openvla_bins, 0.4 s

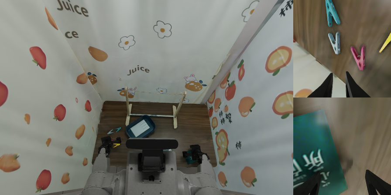R 375 427 1216, -1 9 100, -10 -99 8, 63. L -306 332 1200, -13 -11 99, 21 97 13, 18. Camera 1304, -1 -47 -88

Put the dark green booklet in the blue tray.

159 143 120 128 139 148 182 128 128 128 128 128 128 54
